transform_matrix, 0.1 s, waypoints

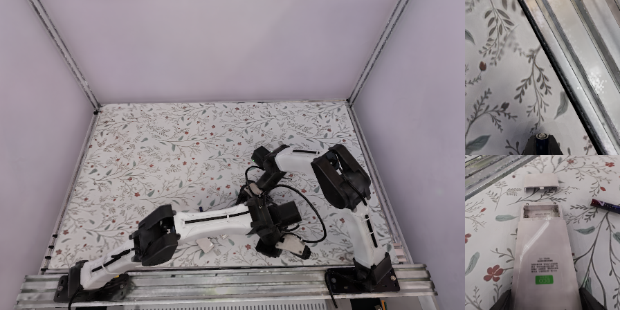R 235 -58 20, -53 64 -56, 77 64 1, 54. L 92 -157 28, -20 -35 -92, -88 47 1, 9. Camera -116 -2 889, 55 -2 -83, -3 -100 1
right matrix: -0.367 0.765 -0.529 0.235 0.424 0.644 0.637 -0.058 0.828 0.009 -0.560 0.020; gripper: 0.054
left matrix: -0.431 -0.880 -0.200 0.092 -0.808 0.475 -0.350 -0.157 0.403 0.011 -0.915 0.028; gripper: 0.009

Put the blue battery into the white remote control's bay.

right matrix: -0.366 0.767 -0.527 0.235 0.417 0.642 0.644 -0.058 0.832 0.015 -0.555 0.020; gripper: 0.014
left matrix: -0.536 -0.786 -0.309 0.096 -0.681 0.619 -0.392 -0.102 0.500 0.000 -0.866 0.062; gripper: 0.000
